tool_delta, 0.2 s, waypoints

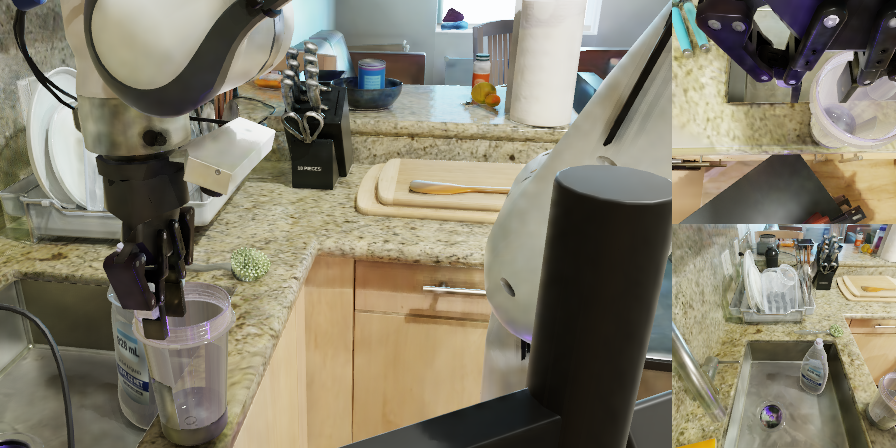R -164 319 531, 3 100 -1, 17 1 99, 40. Camera 644, 0 39 92, 100 0 0

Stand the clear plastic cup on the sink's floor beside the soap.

R501501517500503500501
